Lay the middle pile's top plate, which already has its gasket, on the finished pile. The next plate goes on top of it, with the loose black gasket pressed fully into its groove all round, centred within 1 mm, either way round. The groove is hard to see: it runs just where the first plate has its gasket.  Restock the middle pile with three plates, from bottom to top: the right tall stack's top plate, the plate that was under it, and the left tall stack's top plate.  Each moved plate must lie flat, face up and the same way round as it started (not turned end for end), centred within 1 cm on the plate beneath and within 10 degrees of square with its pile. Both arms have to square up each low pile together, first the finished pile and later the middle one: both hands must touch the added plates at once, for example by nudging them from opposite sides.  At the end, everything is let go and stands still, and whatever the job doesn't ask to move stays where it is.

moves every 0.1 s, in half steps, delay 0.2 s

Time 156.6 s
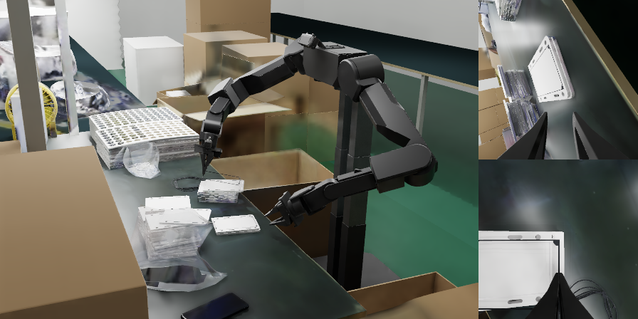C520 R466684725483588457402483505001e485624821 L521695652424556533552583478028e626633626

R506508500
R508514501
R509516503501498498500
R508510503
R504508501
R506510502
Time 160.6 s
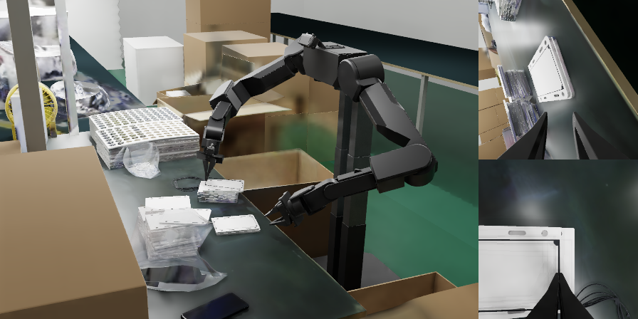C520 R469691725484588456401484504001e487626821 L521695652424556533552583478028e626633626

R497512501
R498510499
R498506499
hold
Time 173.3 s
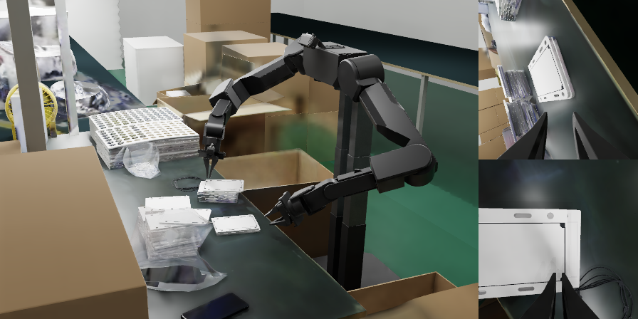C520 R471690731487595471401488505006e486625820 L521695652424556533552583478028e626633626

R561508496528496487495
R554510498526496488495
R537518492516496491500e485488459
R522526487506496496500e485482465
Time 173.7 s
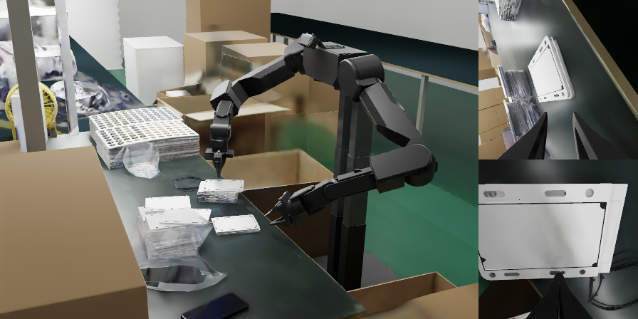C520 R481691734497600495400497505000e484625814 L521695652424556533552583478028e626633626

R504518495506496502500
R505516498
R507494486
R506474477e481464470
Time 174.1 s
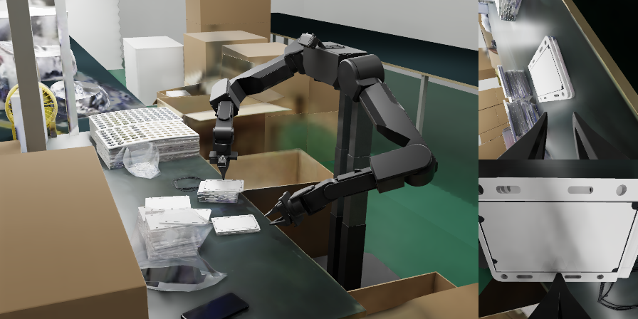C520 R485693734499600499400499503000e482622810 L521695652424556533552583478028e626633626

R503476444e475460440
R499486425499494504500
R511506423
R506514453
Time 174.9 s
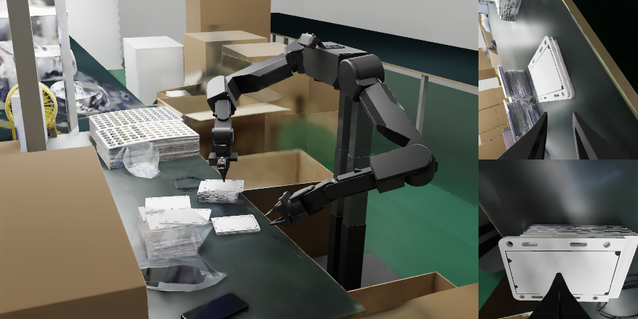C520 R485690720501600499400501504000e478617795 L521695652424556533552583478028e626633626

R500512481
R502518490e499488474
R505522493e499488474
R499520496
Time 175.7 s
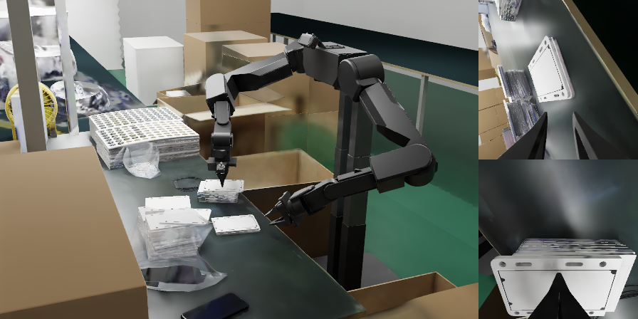C520 R484693716499600499400499504000e477613788 L521695652424556533552583478028e626633626

R506514494e500498481
R506510494
R503506492
R503506492
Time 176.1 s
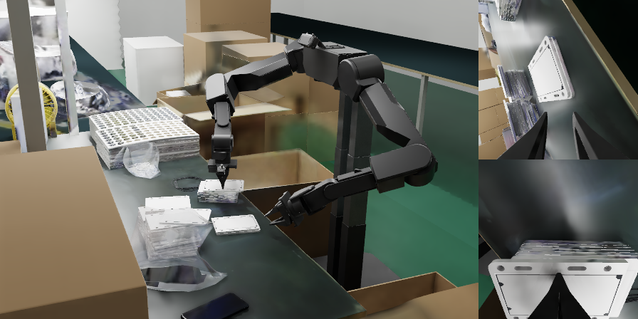C520 R484694716500600499400500504000e477613787 L521695652424556533552583478028e626633626

R503506492
R504506495
R504506495
R503506497
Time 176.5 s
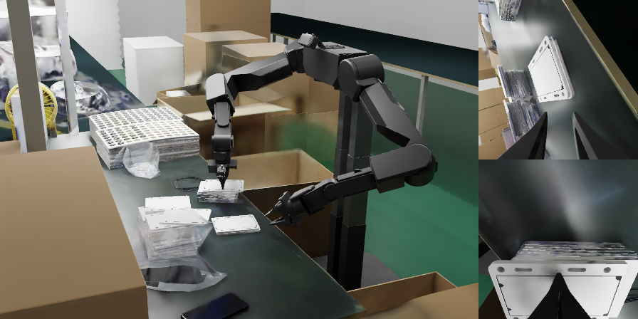C520 R484695715500600500400500503000e477613786 L521695652424556533552583478028e626633626

R503504497
R503496497 L498496518501502503500
R505488498 L494492534502504505500
R496476501 L489484560505508508500
R488466504 L484482581507510509500
R482464508 L482480591509512512500
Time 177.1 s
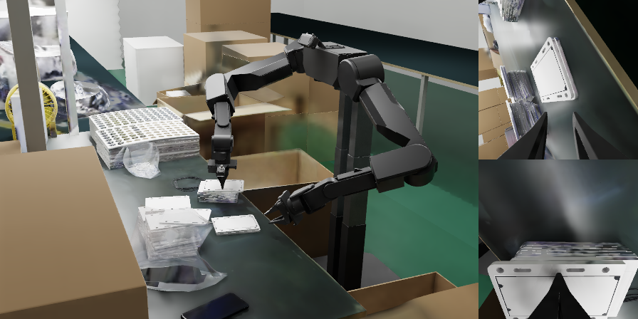C520 R484694715499600500400499504000e477612786 L520694654424555534550584477028e626634626

R468468518 L481476589508512513500
R449474530e490460528 L479472582506510513500
R437474535e490456528 L478470584506510513500
R444482531503506503500 L482476562505508510500
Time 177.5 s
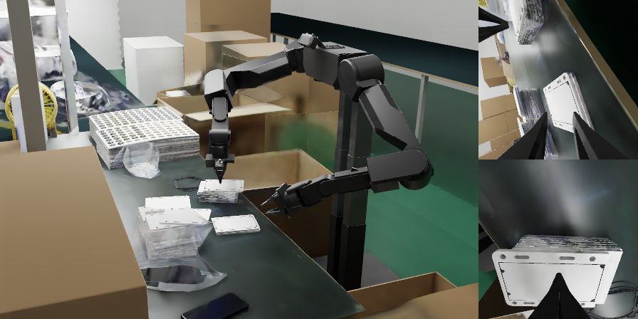C520 R482688716501600499400501501000e476608787 L518692669423549541544587478028e625639629

R448490532502506501500 L483478560507508509500
R445490535 L483478566505510510500
R428484542502506501500 L478472584506512513500
R439484533501508503500 L483476564507508509500
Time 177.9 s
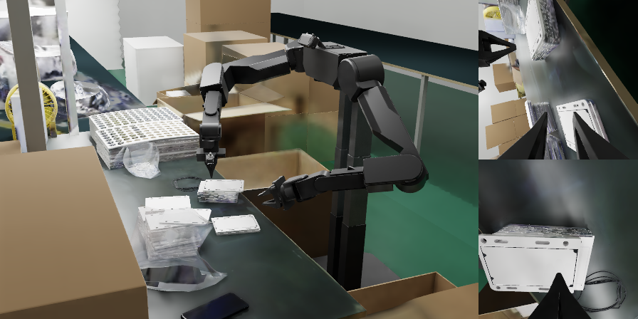C520 R473685719500600499400500500000e475602790 L516689680423544546538590478028e622644632

R440484530501508503500 L483476560507506509500
R449486530 L483480560505508510500
R437482535499508502500 L481476570507510511500
R444484533499508502500 L483478558505508508500
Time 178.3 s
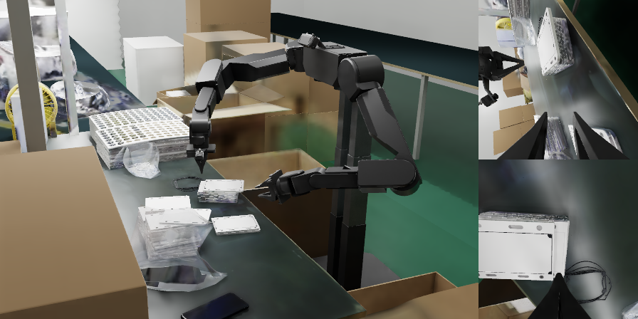C520 R464682724501600500400501500000e474599793 L514686692423538551532592480028e619649635

R458490527499506502500 L482482544502506507500
R472492520 L481488536502504507500
R477492517 L482490532502502505500
R477490517e498484506 L485496524
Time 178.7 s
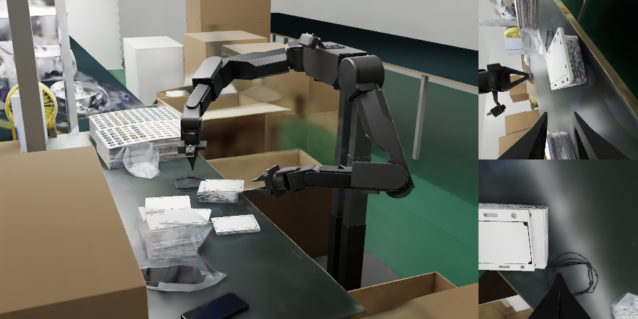C520 R457681727500600500400500501000e474597795 L511684701424534555528594481028e615653639

R479492516e498484506 L484494522501502504500
R478492520 L484494520
R486500516 L483500517
R490502516 L483504513
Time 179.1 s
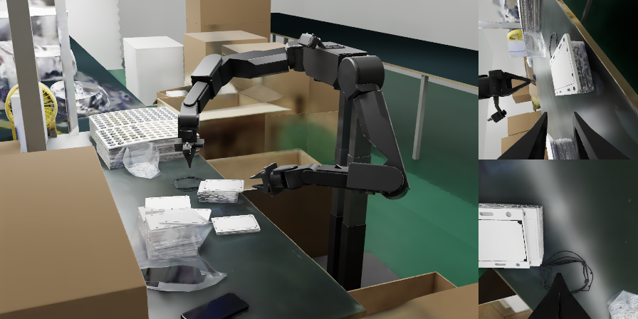C520 R454679727499600499400499502000e474595795 L509683705424532556526595481028e613656641

R493502514 L484506509
R493502512 L489502507
R495500513 L492502504
R495500513 L492500504
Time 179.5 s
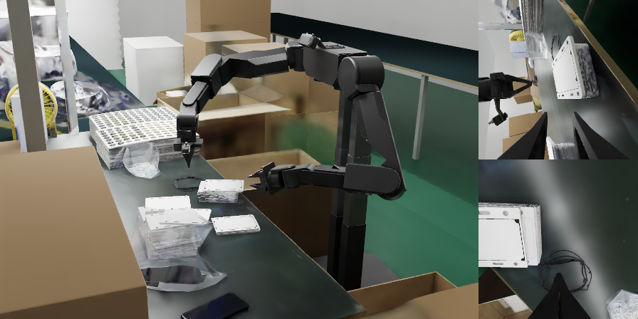C520 R453679728499600499400499502000e474595795 L508683707424531557525595481028e611657642

R495500513 L492500504
R498500506 L492500504
L495500502
hold
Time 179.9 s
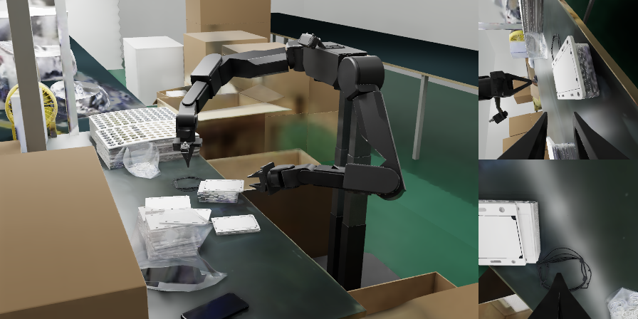C520 R452679729499600499400499503000e474595796 L507683707424531557525595481028e610658642

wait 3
L497510503
L494520504
L490540505503502499500
L488550504
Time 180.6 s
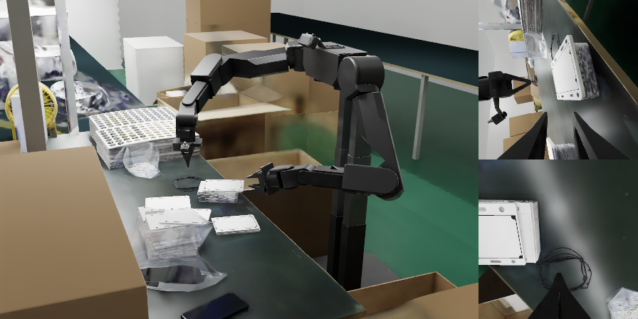C520 R452679729499600499400499503000e474595796 L506685708424531556525595481028e610658643

L492542499
L497534501
L495528502
L491526507
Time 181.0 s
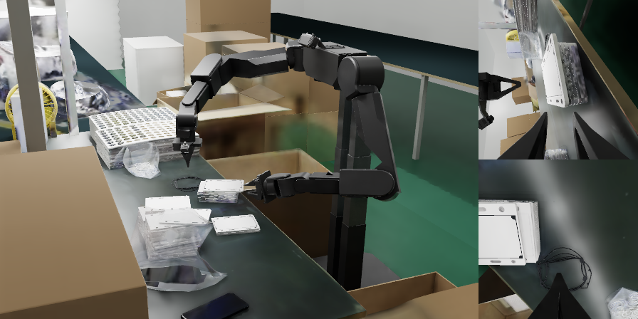C520 R452679729499600499400499503000e474595796 L504692708424531557525595482028e608661646

L488516510
L485504512
L486500510
L489500507
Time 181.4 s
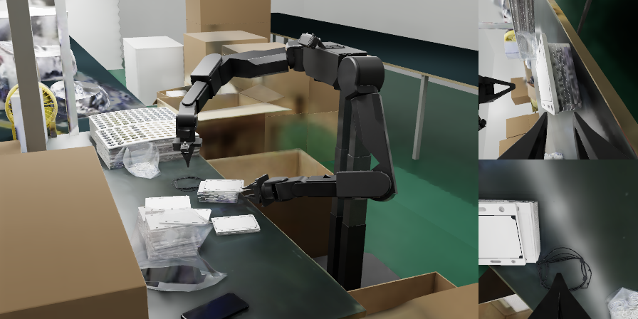C520 R452679729499600499400499503000e474595796 L502696710424531557525595482028e606662648

L491502507
L491504507
L490502509
L492502505
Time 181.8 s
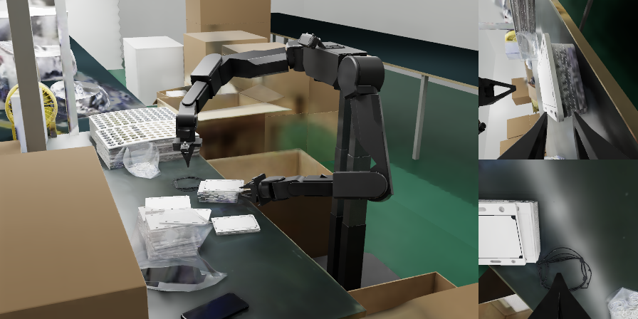C520 R452679729499600499400499503000e474595796 L500695712424531557525595482028e603663649

L494500504
L497502503
hold
hold
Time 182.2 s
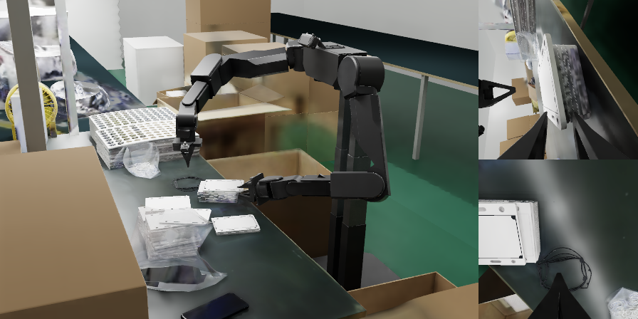C520 R452679729499600499400499503000e474595796 L498696713424531557525595482028e602664650

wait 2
L501500498500500500495
L501500498500500500495
L501500498500500500490
L501500498498500499490
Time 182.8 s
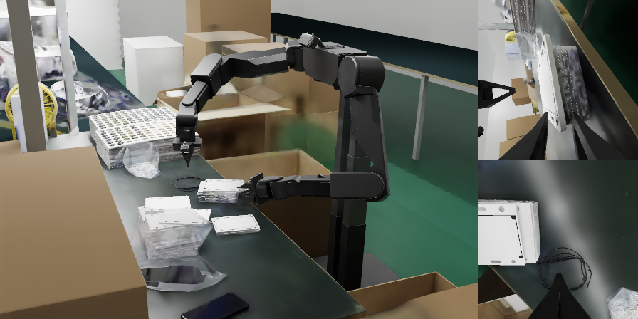C520 R452679729499600499400499503000e474595796 L498696713424531557525595482025e601664650

L501500498498500499490
L500498500500500500493
L500498500500500500494
L500498500500500500495
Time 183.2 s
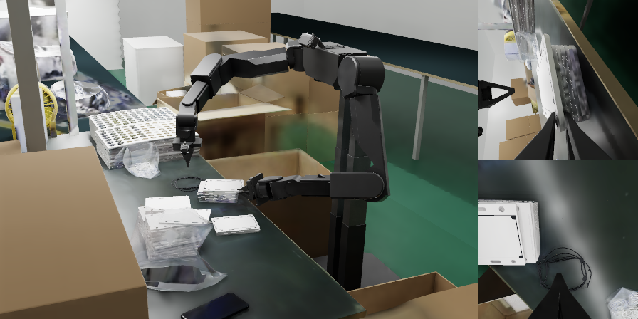C520 R452679729499600499400499503000e474595796 L498696713424531557525595481011e601664650

L500498500500500500495
L500500500500500500505
hold
hold
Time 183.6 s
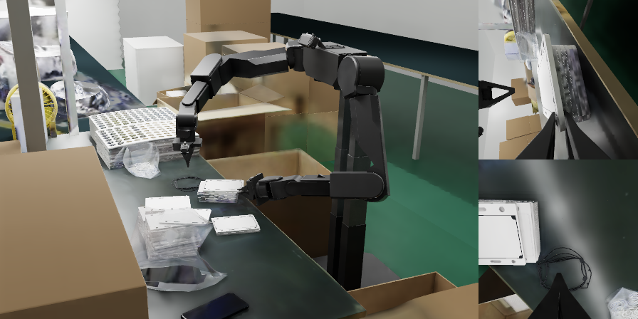C520 R452679729499600499400499503000e474595796 L498696713424531557525595481010e601664650

hold
L500492500501500503500
L500484500504500506500
L499464502510500512500
L499448502515500518500
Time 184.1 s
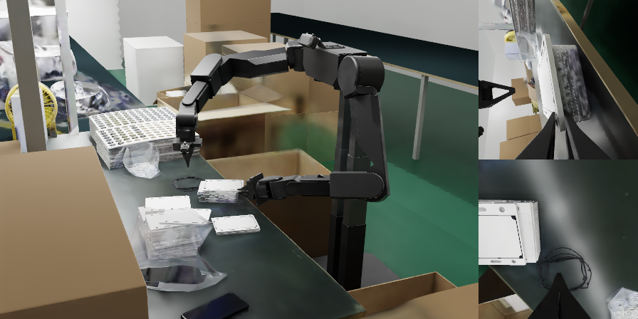C520 R452679729499600499400499503000e474595796 L498695713424530557524595482010e601664650

L503446491517498519500
L508454473515496516505
L514476443505492504500
L518490421497490497500
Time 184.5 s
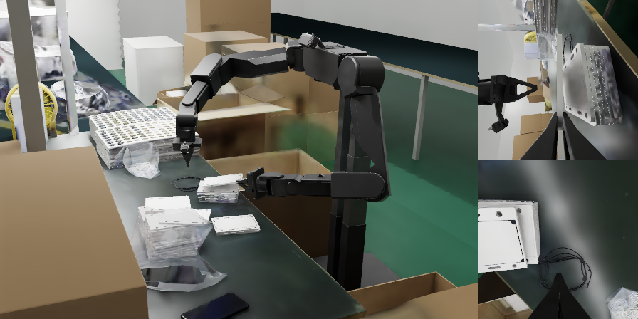C520 R452679729499600499400499503000e474595796 L497686714421515560512599491006e603664650

L517490436496494499500
L515492442499494497500
L516488438499492496500
L515492440497492497500
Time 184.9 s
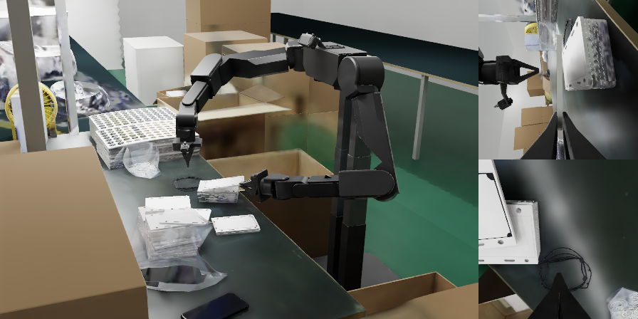C520 R452679729499600499400499503000e474595796 L499685702419517556514599491006e608660645

L517492436496492499500
L517492434499492496500
L517494440497494497500
L515492435495494496500
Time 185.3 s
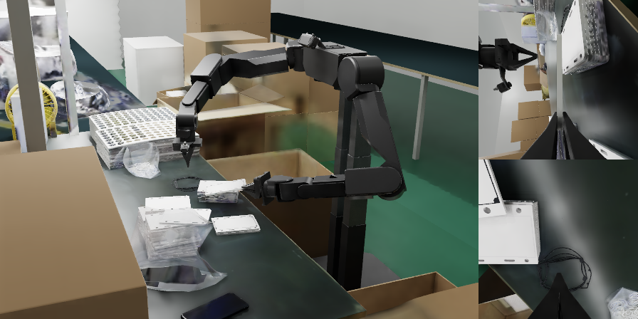C520 R452679729499600499400499503000e474595796 L502684692417520552518598491006e612656640

L517492434498492495500
L515494440495492496500
L516494438495492496500
L517492434499492497500
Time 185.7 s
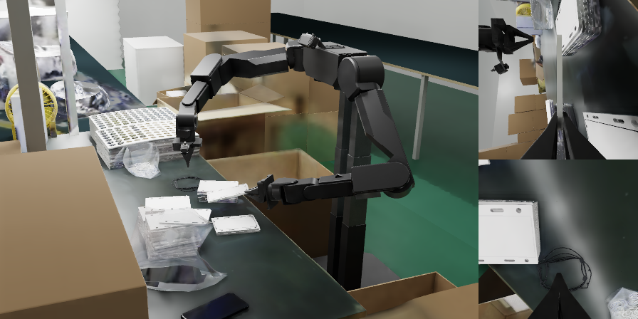C520 R452679729499600499400499503000e474595796 L504684680415524547522597489006e616650636

L516494438497494497500
L513498439495494496500
L511500445498492495500
L514502443498492495500
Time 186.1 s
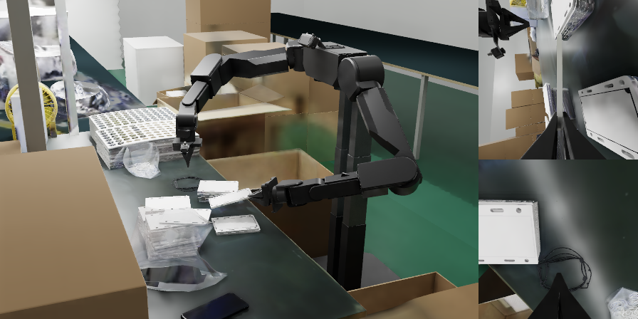C520 R452679729499600499400499503000e474595796 L506682670414527544524596488006e619645632

L514502450497494497500
L510510459497494497500
L510512467
L508514473
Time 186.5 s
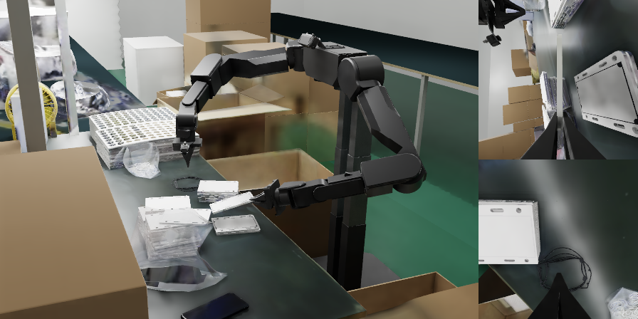C520 R452679729499600499400499503000e474595796 L508683662413530540527596488006e621642630

L508514473499496497500
L508510473
L507510481
L506514483
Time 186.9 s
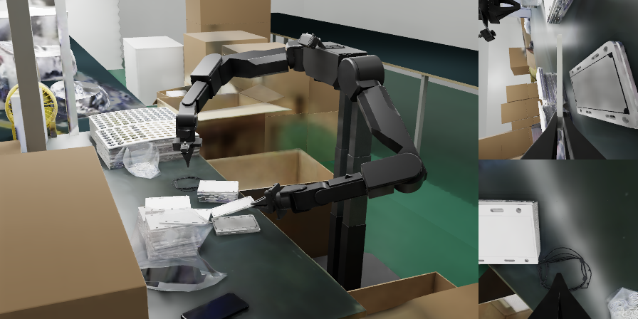C520 R452679729499600499400499503000e474595796 L508685659413531539528595488006e621641630

L505516487
L505512491
L504506495
L505504498
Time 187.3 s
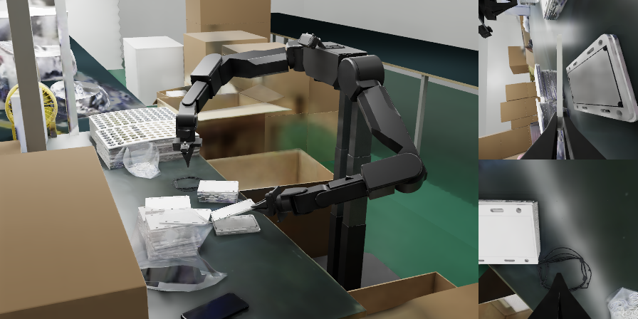C520 R452679729499600499400499503000e474595796 L508687657413531538528595487006e621641630

L505504498
L503504497
L503504497
L503504497
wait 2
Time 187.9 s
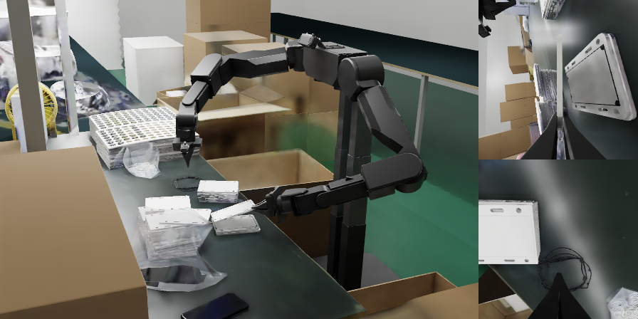C520 R452679729499600499400499503000e474595796 L509687657413531538529595487006e621641630

hold
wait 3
L502506501
L503512503501502498500
L508526503497502490509
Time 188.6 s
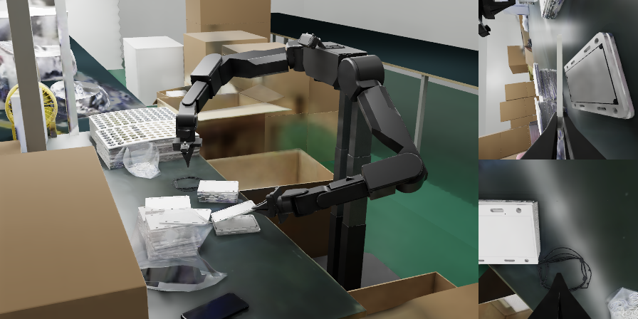C520 R452679729499600499400499503000e474595796 L509687656413531538528595487006e622641630

L512536502493502485500
L508520501495502490500
L508522503495502485514
L508526501492502480500
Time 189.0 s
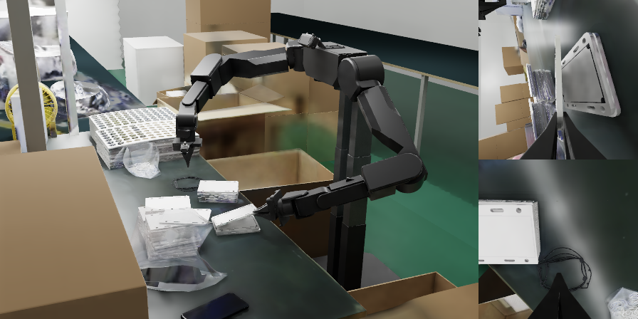C520 R452679729499600499400499503000e474595796 L510691656415536538532593485006e621642630

L504514499490504486496
L499498497492504493491
L500496500496502494500
L502504501494502494500
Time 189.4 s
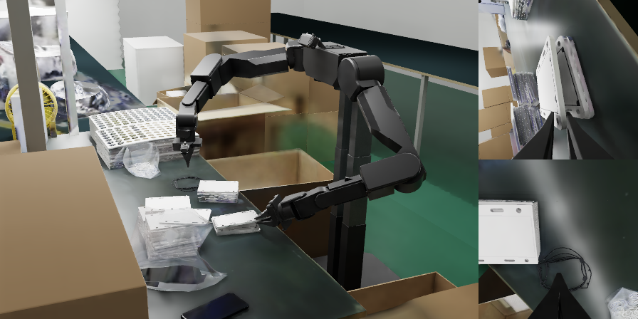C520 R452679729499600499400499503000e474595796 L512697656419547536543588482012e620641629

L504510499495504492500
L504506499496504494500
L503504497495502496500
L505506498498502495500
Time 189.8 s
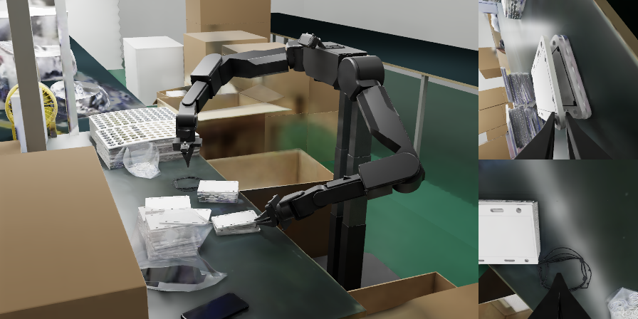C520 R452679729499600499400499503000e474595796 L512698656421551535546586480012e619641629

L506506500
L504502499
L504502499
L504502499
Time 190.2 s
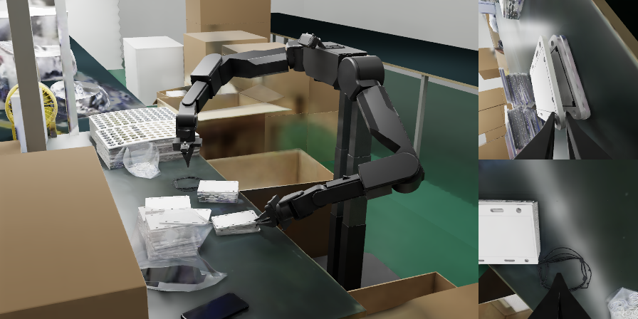C520 R452679729499600499400499503000e474595796 L512699656422551535547586480012e619641628

L504502499
L504502499
L504502499
L504502499
L503502499
hold
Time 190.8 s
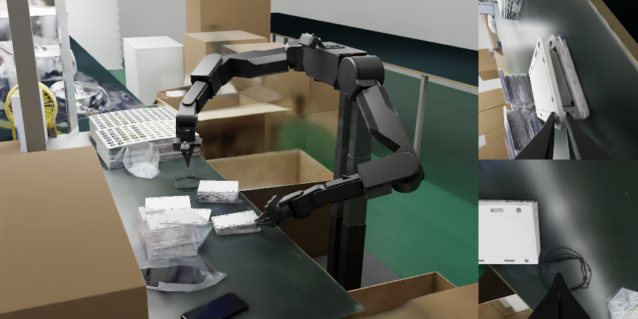C520 R452679729499600499400499503000e474595796 L512699656422552535548585479012e618640628

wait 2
R510504489495508502500 L501498498
R520510475489516507500
R552522451477526511500 L501494498497500501504
R575534433467538514500 L503492499
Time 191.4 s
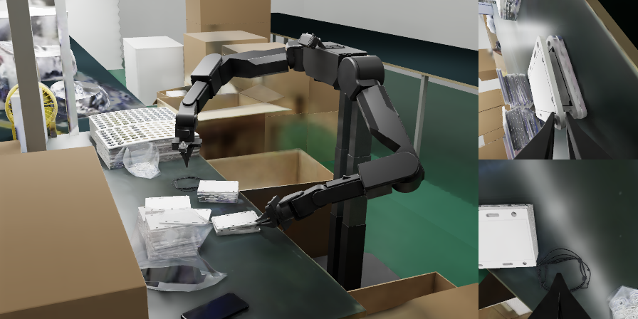C520 R451679728496600497400496509000e474596796 L512699656423553535548585479012e618640628

R600542430466538511500 L514488497
R604540423464536511500 L521484495
R603532408464536512500e532620458 L531482490502500501507
R608530401463536514500e546630438 L530474487499500502507
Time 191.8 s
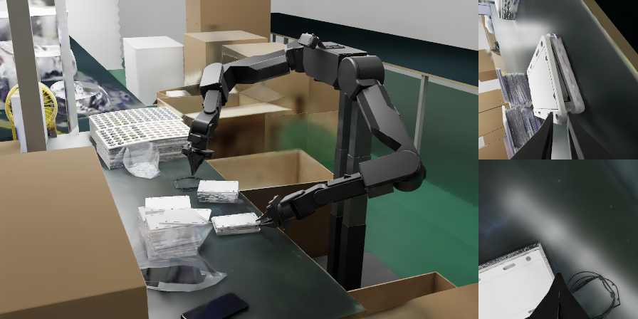C520 R459684717476595480411487544000e476607796 L514699655424554535549584477015e619638627

R609538403461538509500 L510468484488512498500
R601536409462538512500 L494472487481522493500
R589532411463542514500 L463474485469534493495
R588538415464544512500 L453486489462542486495
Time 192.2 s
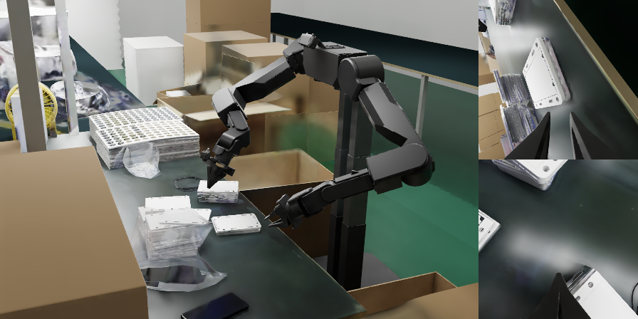C520 R474689700453582467432490573000e486631784 L520697651428559536552581471021e621632623

R573546428471540509500 L446490491462540486490
R562554446480536503500 L447496487462540486491
R530552470489524502500e603568467 L450506491462540482493
R517558487498512495500e572546488 L444508495464540483495
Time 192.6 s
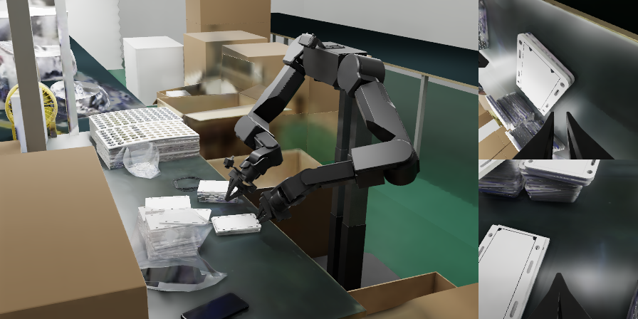C520 R489693683433565463455505589000e506653768 L513694648447577535546561436010e608627618

R503550503504508495500 L441506504466542483500
R498536506504504499500 L444508497464542483500
R506514494 L450512503471534485500
R511510498 L456518505476526489500
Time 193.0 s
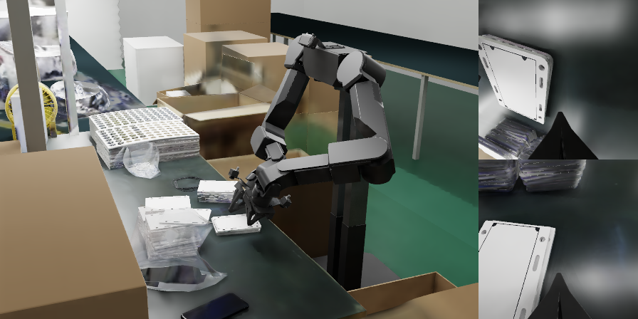C520 R490701680430563466463508592000e519661765 L505695644470593522530531410000e591625617

R511508500 L473532511488516493500
R510506497 L481538517499506497500
R509508499 L491534514
R510506497 L491526514
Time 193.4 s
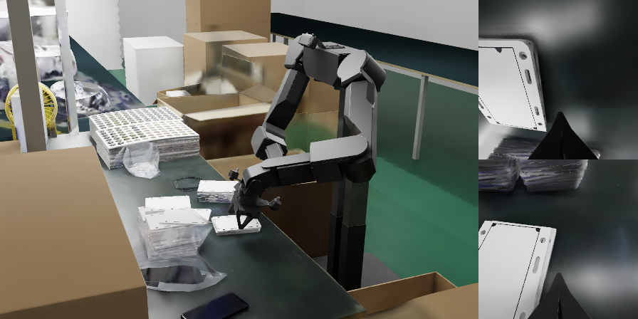C520 R490702680430563466462508592000e519661764 L500699643480597513517516403000e580624618

R507506498 L494518517
R504502499 L495514519
L493510519
L494510517
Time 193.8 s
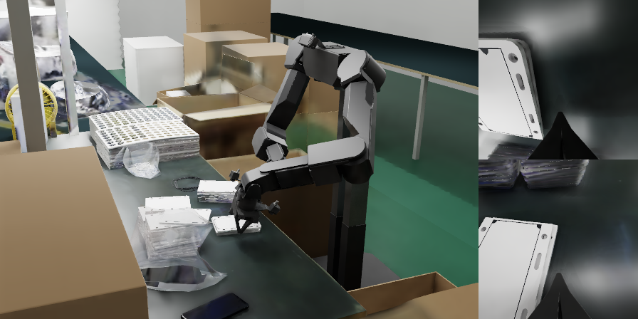C520 R491703680430563466463508592000e520662764 L499702643480597512518516403000e578626619

L497508514
L499504504
hold
hold
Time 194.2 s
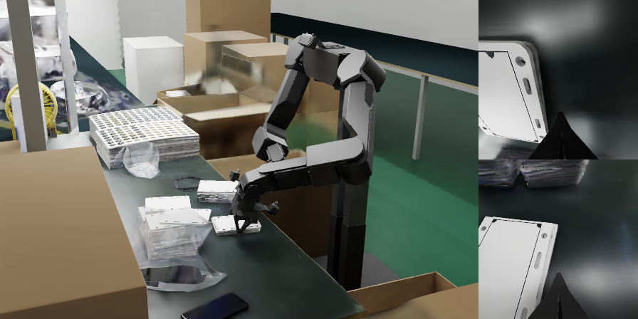C520 R491703680430564466463508592000e520662764 L499703645480597513517517403000e578627620

hold
hold
hold
hold
hold
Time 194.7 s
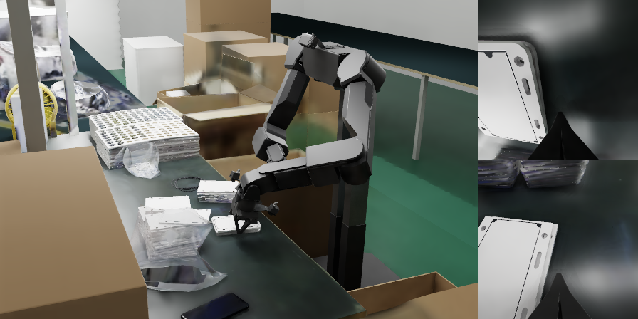C520 R491703680430564466463508592000e520662764 L499703645480597513516517403000e577627620

R500500500500500500537 L500500500500500500539
R500500500500500500537 L500500500500500500539
R500500500500500500527 L500500500500500500527
R501500498501500498508 L499500502500500500507
R501500496 L501498504
R501498496 L501498504
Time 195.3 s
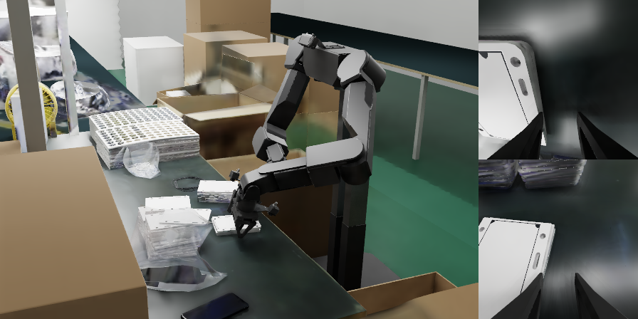C520 R491703680430563467463508593035e520662764 L499703644480597513517516403037e577627620

R501498496 L501498504
R501498496
R499498496 L501498504
R499498496 L501498504
L501498504
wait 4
R501498496500500500495 L499498502499502502495
R501498496500500500495 L499498502499502502495
R501498496500500500494 L500500500500500500490
